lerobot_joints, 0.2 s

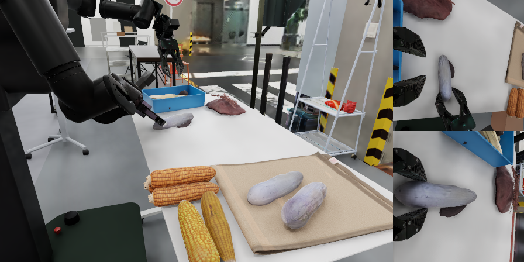R joints -27 -11 79 -97 -63 18 -65, 349 155 12, 67 27 -69, 33 -94 -5, 53. L joints -59 78 -65 -106 33 26 -61, 430 288 185, 9 -54 -84, -98 -19 2, 38. Camera 189 -874 426, 26 88 -40, 96 -28 0
{"right_j1.pos": -26.7, "right_j2.pos": -10.8, "right_j3.pos": 79.2, "right_j4.pos": -96.9, "right_j5.pos": -63.3, "right_j6.pos": 18.1, "right_j7.pos": -64.8, "right_grip.pos": 57, "left_j1.pos": -59.4, "left_j2.pos": 78.2, "left_j3.pos": -65.4, "left_j4.pos": -106.3, "left_j5.pos": 33.1, "left_j6.pos": 26.0, "left_j7.pos": -60.5, "left_grip.pos": 40}

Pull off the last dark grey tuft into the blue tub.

{"right_j1.pos": -26.8, "right_j2.pos": -10.6, "right_j3.pos": 79.3, "right_j4.pos": -96.6, "right_j5.pos": -63.2, "right_j6.pos": 18.3, "right_j7.pos": -65.2, "right_grip.pos": 13, "left_j1.pos": -59.4, "left_j2.pos": 78.2, "left_j3.pos": -65.4, "left_j4.pos": -106.3, "left_j5.pos": 33.1, "left_j6.pos": 26.0, "left_j7.pos": -60.5, "left_grip.pos": 38}
